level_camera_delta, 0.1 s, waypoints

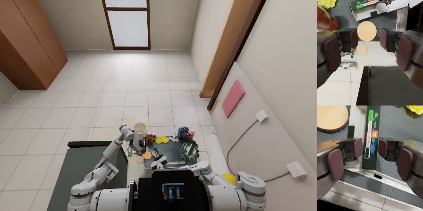R 28 1503 551, -1 84 55, 89 -24 39, 38. L -133 1352 573, 28 96 2, 6 1 -100, 57. Camera 1549, 1 76 65, 100 -2 0

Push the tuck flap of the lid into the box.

R500500500500500500507 L502502498499500500499
